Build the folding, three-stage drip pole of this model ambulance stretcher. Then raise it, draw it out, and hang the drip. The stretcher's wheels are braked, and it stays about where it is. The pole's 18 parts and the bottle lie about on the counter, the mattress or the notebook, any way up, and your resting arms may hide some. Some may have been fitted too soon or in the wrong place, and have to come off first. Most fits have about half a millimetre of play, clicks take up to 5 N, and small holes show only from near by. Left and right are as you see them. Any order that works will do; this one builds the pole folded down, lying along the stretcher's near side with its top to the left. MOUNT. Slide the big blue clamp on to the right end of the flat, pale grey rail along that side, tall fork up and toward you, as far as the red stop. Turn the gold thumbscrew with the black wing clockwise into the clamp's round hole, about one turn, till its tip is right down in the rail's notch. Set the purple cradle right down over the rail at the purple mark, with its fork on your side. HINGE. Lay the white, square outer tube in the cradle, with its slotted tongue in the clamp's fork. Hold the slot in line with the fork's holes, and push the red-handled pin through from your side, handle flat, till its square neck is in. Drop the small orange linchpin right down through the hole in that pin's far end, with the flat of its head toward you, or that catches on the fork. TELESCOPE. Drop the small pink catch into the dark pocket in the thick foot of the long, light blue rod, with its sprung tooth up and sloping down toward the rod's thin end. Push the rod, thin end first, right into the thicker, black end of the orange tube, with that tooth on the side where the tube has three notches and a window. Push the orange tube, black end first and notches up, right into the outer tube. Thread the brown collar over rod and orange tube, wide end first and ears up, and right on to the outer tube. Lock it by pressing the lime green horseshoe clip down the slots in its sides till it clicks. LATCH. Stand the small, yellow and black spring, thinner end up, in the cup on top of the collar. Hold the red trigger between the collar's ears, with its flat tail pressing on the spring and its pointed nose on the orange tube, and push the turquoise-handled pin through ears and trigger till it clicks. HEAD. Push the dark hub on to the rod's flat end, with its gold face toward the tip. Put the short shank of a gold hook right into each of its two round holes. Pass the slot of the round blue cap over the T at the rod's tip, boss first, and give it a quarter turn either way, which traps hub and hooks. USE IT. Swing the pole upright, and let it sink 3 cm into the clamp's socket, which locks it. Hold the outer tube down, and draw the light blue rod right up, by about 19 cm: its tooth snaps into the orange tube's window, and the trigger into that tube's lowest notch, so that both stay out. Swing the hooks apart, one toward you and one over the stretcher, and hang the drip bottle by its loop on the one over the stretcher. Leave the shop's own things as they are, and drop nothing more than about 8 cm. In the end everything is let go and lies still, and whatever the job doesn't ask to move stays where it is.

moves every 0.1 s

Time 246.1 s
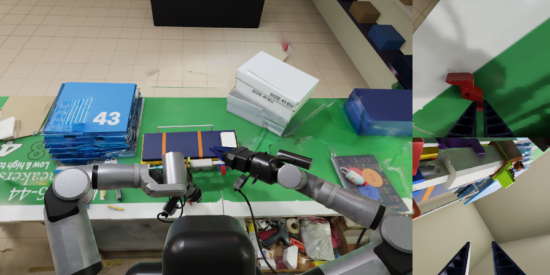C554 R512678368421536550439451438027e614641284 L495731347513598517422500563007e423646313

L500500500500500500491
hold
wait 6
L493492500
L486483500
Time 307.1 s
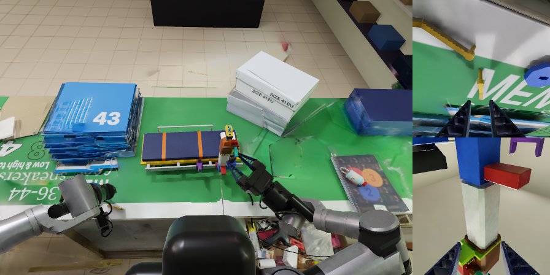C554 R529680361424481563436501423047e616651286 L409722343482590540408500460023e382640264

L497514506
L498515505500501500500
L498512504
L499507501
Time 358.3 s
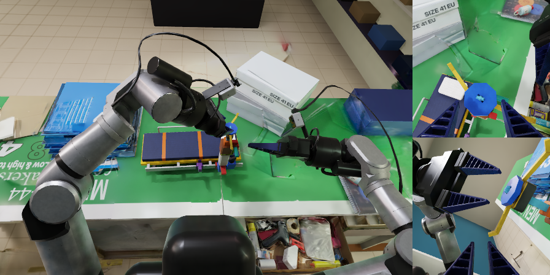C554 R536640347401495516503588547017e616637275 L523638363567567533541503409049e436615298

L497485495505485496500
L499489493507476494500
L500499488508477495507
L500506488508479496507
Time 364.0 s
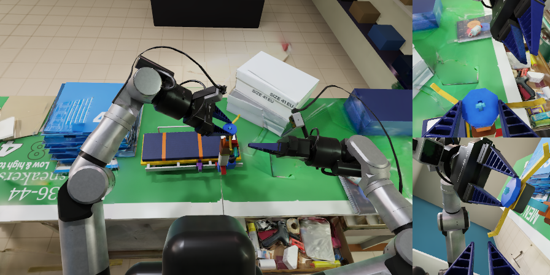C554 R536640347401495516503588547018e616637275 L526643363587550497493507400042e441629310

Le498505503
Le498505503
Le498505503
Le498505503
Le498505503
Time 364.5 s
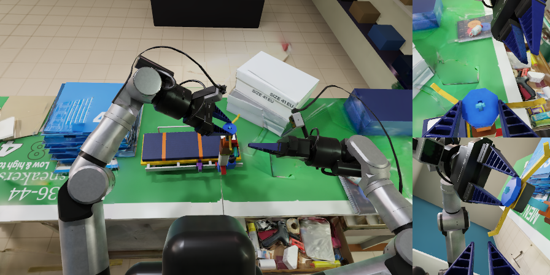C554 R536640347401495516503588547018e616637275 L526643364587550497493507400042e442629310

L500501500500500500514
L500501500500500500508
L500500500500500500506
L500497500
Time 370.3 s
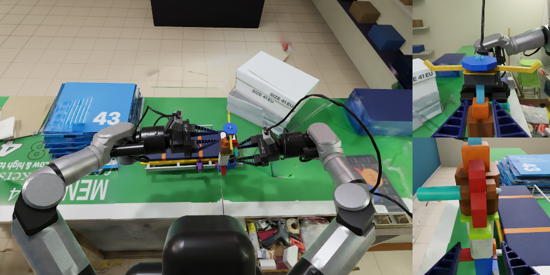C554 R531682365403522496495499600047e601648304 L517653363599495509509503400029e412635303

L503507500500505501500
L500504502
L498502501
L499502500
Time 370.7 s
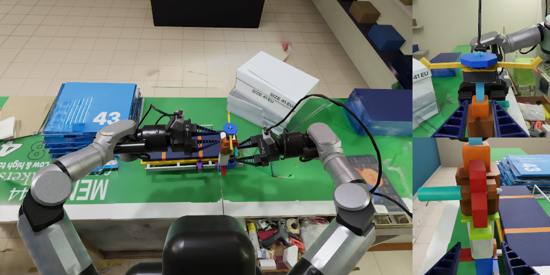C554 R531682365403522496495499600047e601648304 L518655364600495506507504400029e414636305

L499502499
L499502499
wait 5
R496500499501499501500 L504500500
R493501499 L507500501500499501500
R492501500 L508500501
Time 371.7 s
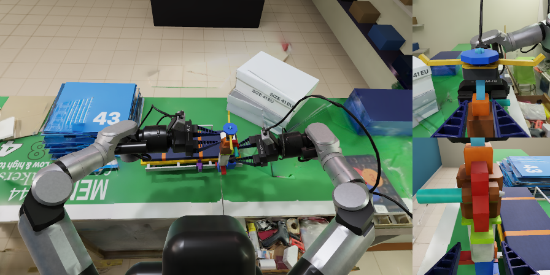C554 R530683365402521495494498600047e600648305 L519655364600496507507503400029e415636305

R492501500500499501500 L508498499
R493501500 L507499500
R494501500 L507498500
R495501500500499500500 L506498501
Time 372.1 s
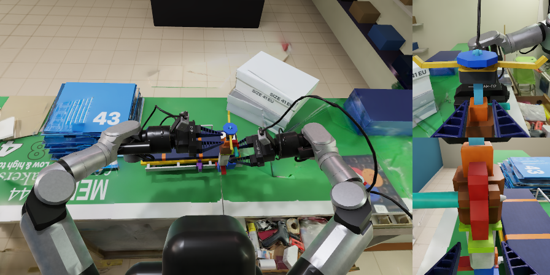C554 R527683365402521494493498600047e599648305 L521656363600497507507503400029e416636306

R495501500 L505498501500499500500
R496500500 L504498501
R497500500 L505498500
R496500500 L505497500
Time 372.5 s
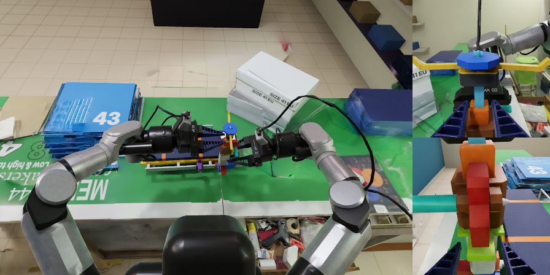C554 R525683365402521493492498600047e599649306 L523656364600497508508503400029e416636306

R496500500 L506497500
R495500500 L506497501
R495500500 L506498501
R495500500e502505500 L505498501
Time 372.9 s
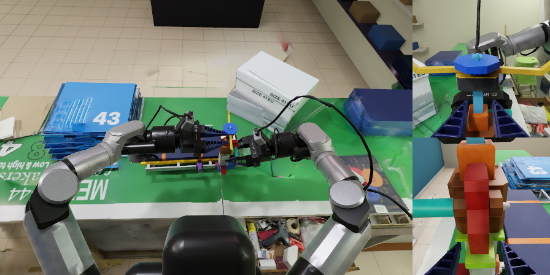C554 R524684365403521493492498600047e599649306 L525656364600497508508503400029e418636307

R495501499e502505500 L505498501
R495501499501500501500 L505498501
R498500500500500501460 L503498501500499500471
R500500501500500501460 L501497501500499500471
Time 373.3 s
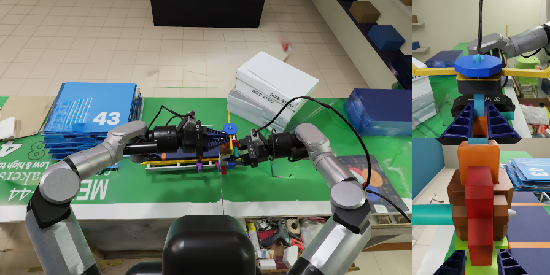C554 R522684364402520492492497600033e599650306 L526656364600497508508503400013e418636307

R501500501500500500467 L501497500500500499485
R500500500500500500469 L501497500501500499491
R500500500500501500469 L501497500501500500491
R500500500500501500469 L501498500500500500491
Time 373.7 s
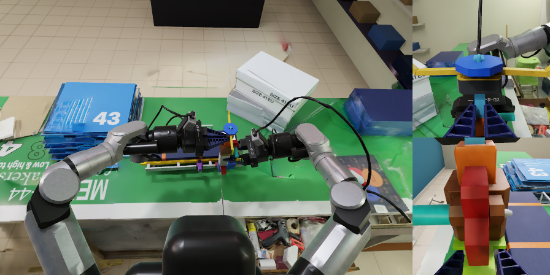C554 R522684364402520493492497600032e599650306 L526655364600497508508503400011e418636307

hold
R501500500
R501500500
R500500500
L500488500
L500476500
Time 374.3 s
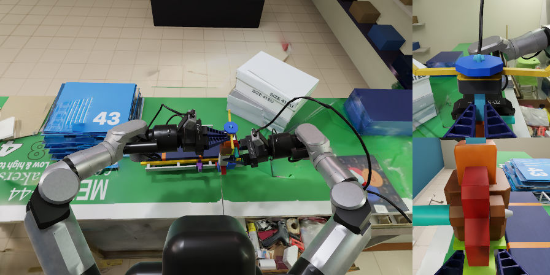C554 R522684364402520493492497600032e599650306 L526652364600497509509502400011e418634306

L501467499
L500466499
L500465499
L500465499
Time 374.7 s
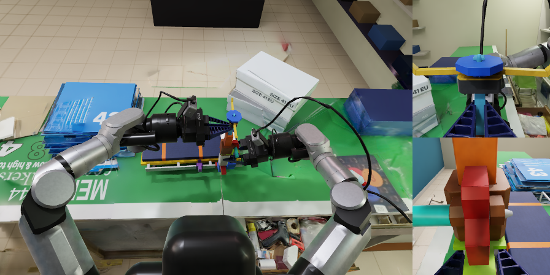C554 R522684364402520493492497600032e599650306 L527639364600497508508502400011e420628303

L500465499
L500465499
L500466500
L500466500
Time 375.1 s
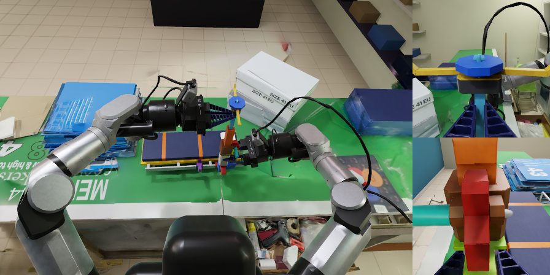C554 R522684364402520493492497600032e599650306 L527625363600497508508502400011e423622301

L500466500
L500465500
L500471500
L500477500
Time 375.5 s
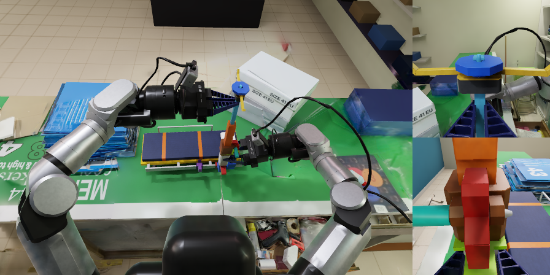C554 R522684364402520493492497600032e599650306 L527612363600496508508503400011e426619299

L500485500
L499488500
L499490501
L500490501
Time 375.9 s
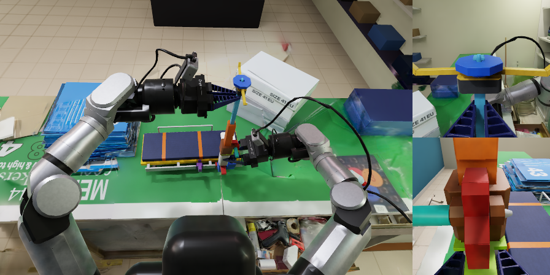C554 R522684364402520493492497600032e599650306 L527608363600497508508503400011e428617299

L500494500
L499496500
L499496500e497503501
L499496500
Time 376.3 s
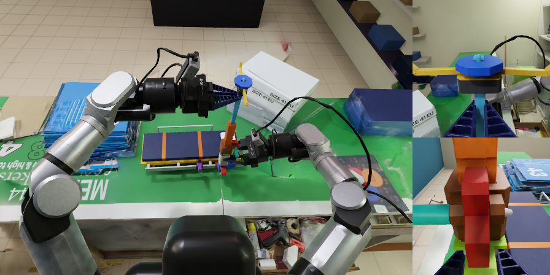C554 R522684364402520493492497600032e599650306 L528608363600498508508503400011e429618299

L498496501
L498496501
L499497500
L499497500
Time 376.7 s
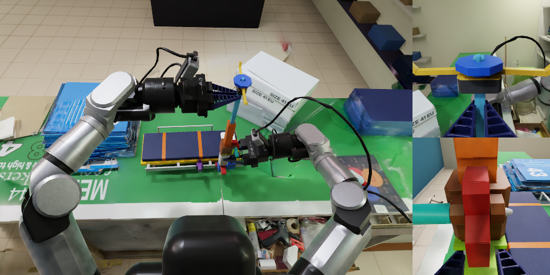C554 R522684364402520493492497600032e599650306 L527608363600497508508503400011e428618299

L499497500
L499498500
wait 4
L500501500
L500503500
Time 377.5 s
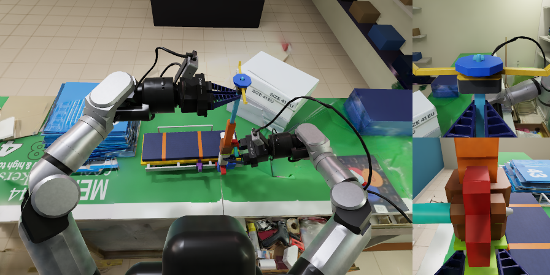C554 R522683364402520493492497600032e599649306 L527607363600497508508503400011e428618299

L500505500
L501506500
L501507500
L501508500
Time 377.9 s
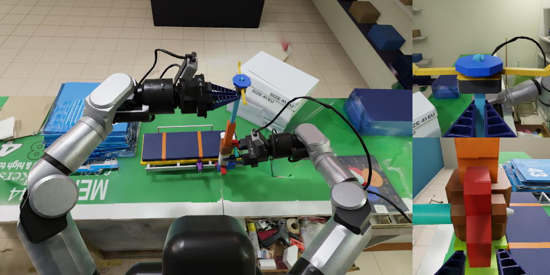C554 R522684364402520493492497600032e599650306 L527608363600496509509503400011e427618299

L501508500
L501507500
R500500500500500500514 L501507500499500501514
R500500500500500500508 L501507500499500501511
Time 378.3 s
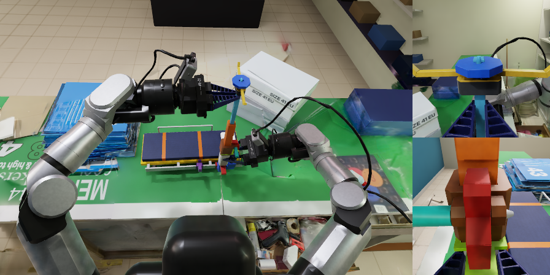C554 R522684364402520493492497600033e599650306 L527608363599495509509503400012e427618299

R500499500500500500505 L501507500500501501508
R499497501 L502509500
R499498501 L501507501
L500504501
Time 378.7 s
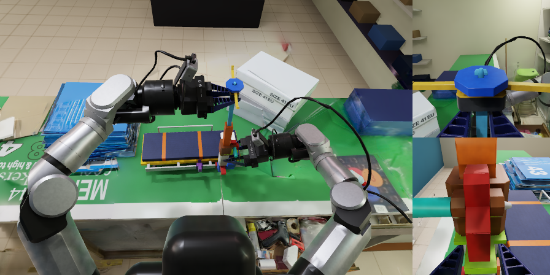C554 R522684364402521493493497600039e599650306 L527608363600496508508503400020e427619299

L500503500
hold
hold
hold
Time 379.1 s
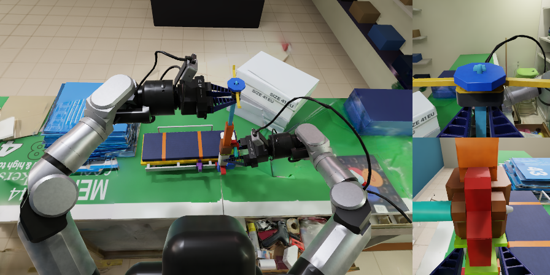C554 R522684365402521493492497600039e599650306 L527609363600496508508503400020e427619299

hold
hold
hold
R513497501 L490500499
R526495501 L479501499
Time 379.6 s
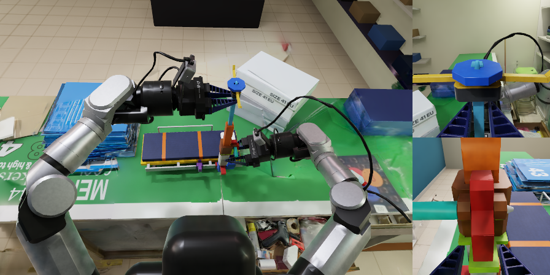C554 R525683364402520492491497600039e600649305 L524609363600496508508503400020e425619299

R540499503501504497500 L477500500
R548503501502508494500 L481501499
R559508499503512490500 L490500499
R563511496503513487500 L497499500
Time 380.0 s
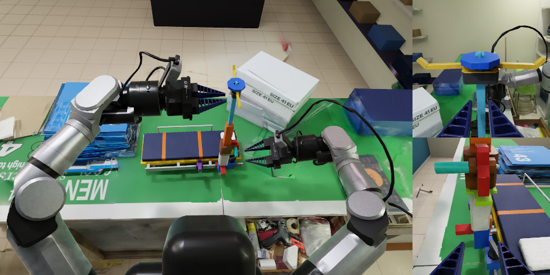C554 R546684365405530505503494600039e607646297 L518609362600496508508503400020e421619297

R566513495503514487500
R565513496504514487500
R566514496504514487504
R565514496504514487500
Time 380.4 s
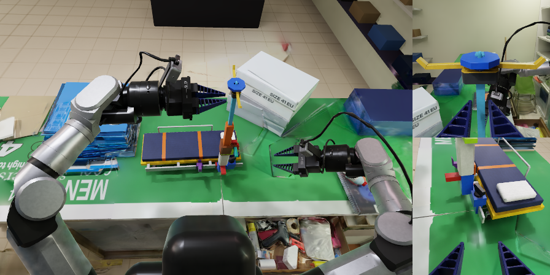C554 R573689363415547526522486597041e615642282 L518610362600496508508503400020e421619297

R566516495503514487506
R566516495503514487500
R566516496504514487505
R566517496504514487500
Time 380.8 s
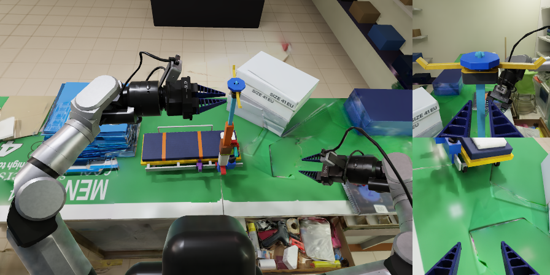C554 R596695362430558542535477591047e619641272 L518609362600496508508503400020e421619297

R566519495503514487505
R567520494503514488500
R566521494504514488505
R567522494503515487500
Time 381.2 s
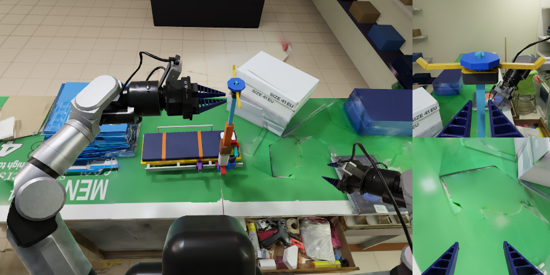C554 R623702361451565558547464581052e621641265 L518609362600496508508503400020e421619297

R566523493503515487500
R565523493503514487500
R564524492502513488500
R561523493502513489500
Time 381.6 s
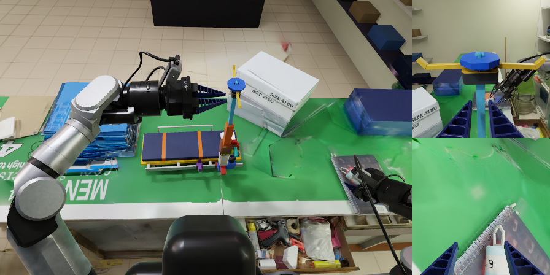C554 R650710360476568569554451568054e621642263 L518609362600496508508503400020e421619297

R550521494501511490500
R542518493501509492500
R531513495501506494500
R524512494500505495500
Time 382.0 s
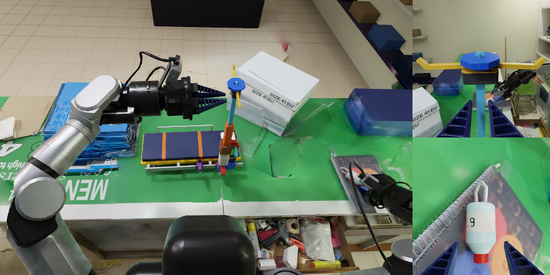C554 R667716359492568573556442559054e621644267 L518609362600496508508503400020e421619297

R513507496500503497500
R504504497
R501502498
R501501498
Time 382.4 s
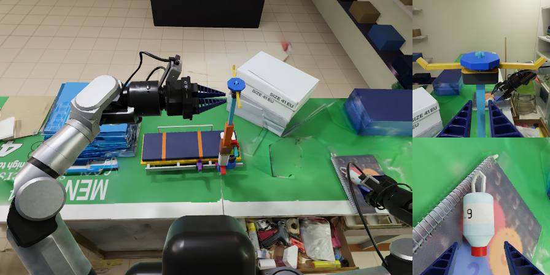C554 R670718358496568574556441558054e621645267 L518609362600496508508503400020e421619297

R501501498
R501501498
R501501498
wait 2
R497501503499499502500
R494501506499498504500
R493501508499498504500
R495502506
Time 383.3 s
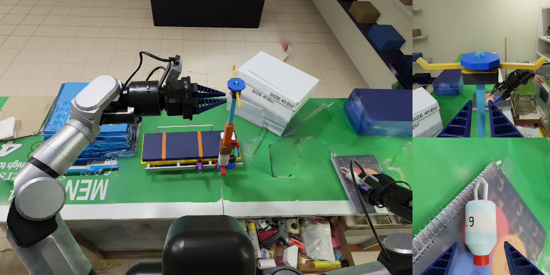C554 R668718360492568572557444560054e621646271 L518609362600496508508503400020e421619297

R495502506500499503500
R496501505
R499503503
R499503504
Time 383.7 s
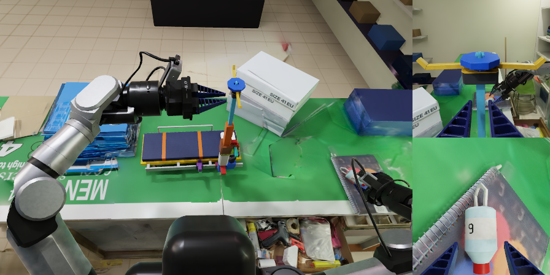C554 R666719362489568572558445560054e620648273 L518609362600496508508503400020e421619297

R497504505
R498503505499500501500
R498503504
R498502504
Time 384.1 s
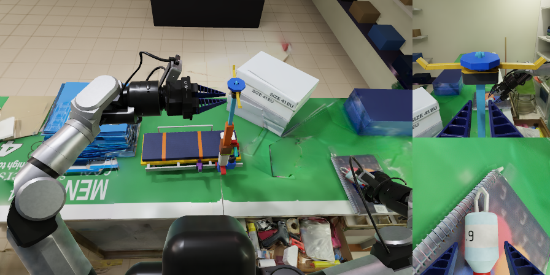C554 R665720363489569572558446561054e620649275 L518609362600496508508503400020e421619297

R498502503
R498503504
R499504504
R499504504
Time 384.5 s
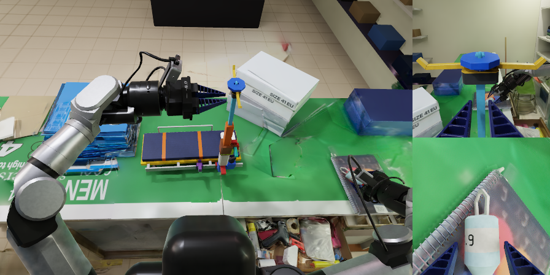C554 R665721364489569572559446561054e620649276 L518609362600496508508503400020e421619297

R499503504
R498503505
R498503505
R499503504
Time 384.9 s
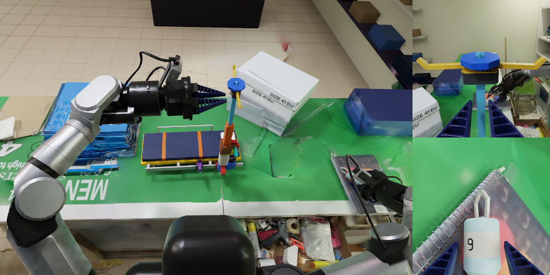C554 R665723366489569572559446560054e619651278 L518609362600496508508503400020e421619297

R499502503
R498502502500499501460
R498501501500499501460
R499500501500499500460
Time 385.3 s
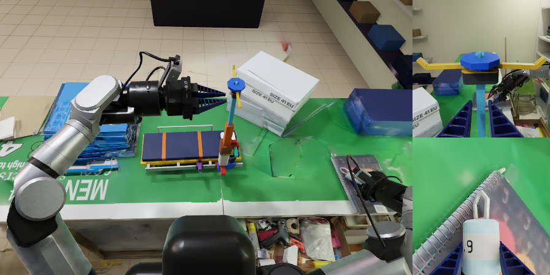C554 R665723366488569572559447561040e619652279 L518609362600496508508503400020e421619297

R499500501500500500462
R499500501501500500462
R499500501500500500462
hold
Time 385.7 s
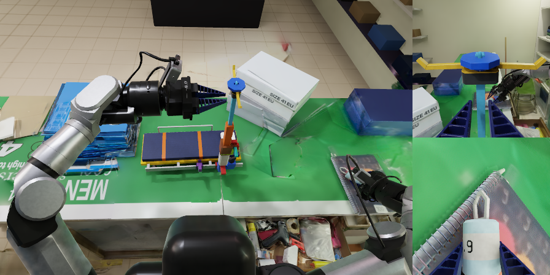C554 R665723367488569572559446561040e619652279 L518609362600496508508503400020e421619297

hold
hold
hold
R498487501500500501490
R497475501
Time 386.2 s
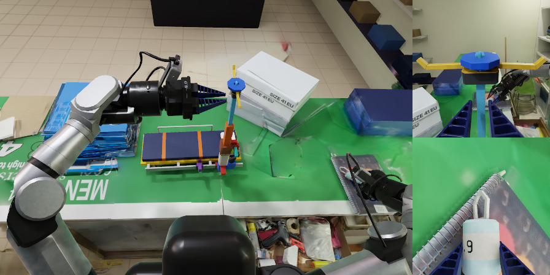C554 R664720367488569571559447561040e619650279 L518609362600496508508503400020e421619297

R485466509503497505490
R471466515503495508490
R459462522503493511490
R451455525504491514490
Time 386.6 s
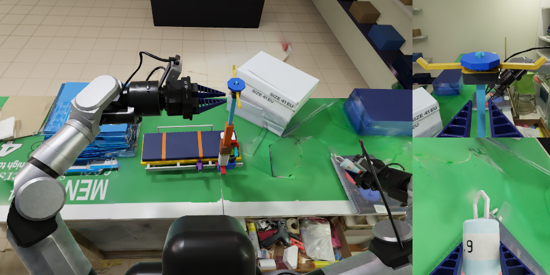C554 R651706372473564571561454565040e618647279 L518609362600496508508503400020e421619297

R450454525505491514490
R450454523505492515490
R448454521504492515490
R448454521504491515490
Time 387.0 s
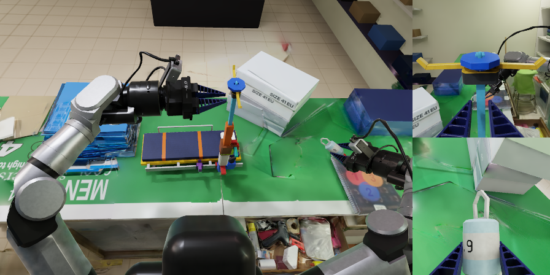C554 R629688381451552570561464570040e615646286 L518609362600496508508503400020e421619297

R447454519505491515490
R449456517504491515490
R446455515504490516490e486501521
R446456515504491515490
